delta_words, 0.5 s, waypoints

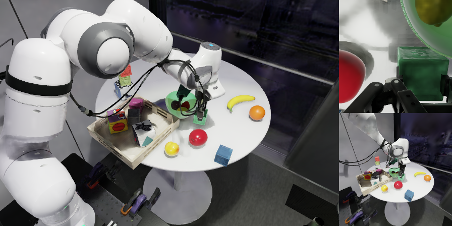R 148 712 707, 1 100 2, 29 -2 96, 45. Camera 773, 0 70 71, 100 0 0

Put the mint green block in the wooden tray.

R left 40 up 110 near 20 tipnear 1 tipleft 1 close 39
